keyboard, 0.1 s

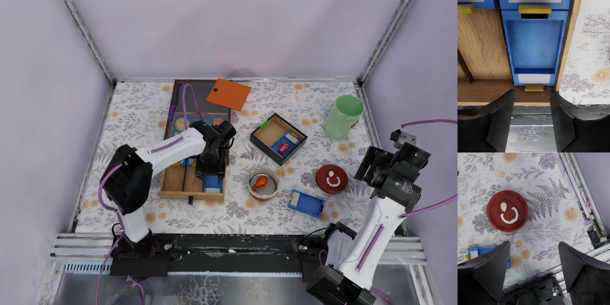R 412 750 343, 30 72 63, 90 0 -43, 64. L -78 877 394, 0 100 7, 100 0 -4, 45. Camera 966, -2 87 49, 100 2 0

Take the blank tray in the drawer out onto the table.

L> d1 s1
